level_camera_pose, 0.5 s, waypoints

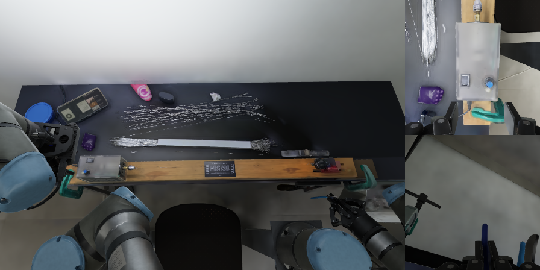R 463 820 86, -25 65 71, -86 19 -48, 9. L -347 586 155, -1 100 1, 2 1 -100, 54. Camera 775, 1 93 37, 100 -1 0
R616705271475565571414519452009 L413646289499600501502501400054

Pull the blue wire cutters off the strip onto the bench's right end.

R620699270479588542446526420000 L413646289500600501502501400054
